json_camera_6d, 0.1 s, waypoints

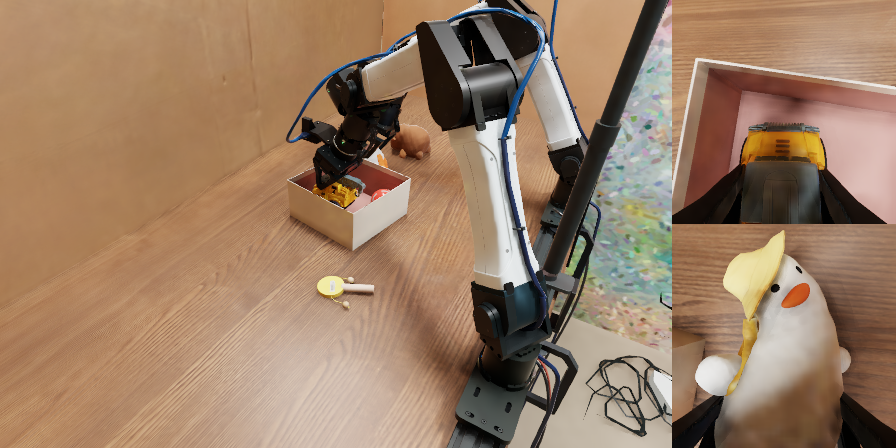R 85 -180 1085, -28 81 51, 44 -36 82, 60. L -18 -93 901, -37 57 73, 58 -47 67, 42. Camera 541, 0 -81 -58
{"right": {"position": [0.085, -0.180, 1.085], "rotation": [-0.853, -0.457, 0.253, 0.438, -0.361, 0.823], "gripper": 0.060}, "left": {"position": [-0.018, -0.093, 0.901], "rotation": [-0.724, -0.672, 0.155, 0.579, -0.470, 0.666], "gripper": 0.042}}

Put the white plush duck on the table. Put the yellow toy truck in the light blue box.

{"right": {"position": [0.085, -0.176, 1.085], "rotation": [-0.852, -0.451, 0.267, 0.451, -0.372, 0.811], "gripper": 0.056}, "left": {"position": [-0.018, -0.069, 0.915], "rotation": [-0.724, -0.667, 0.175, 0.589, -0.466, 0.661], "gripper": 0.057}}
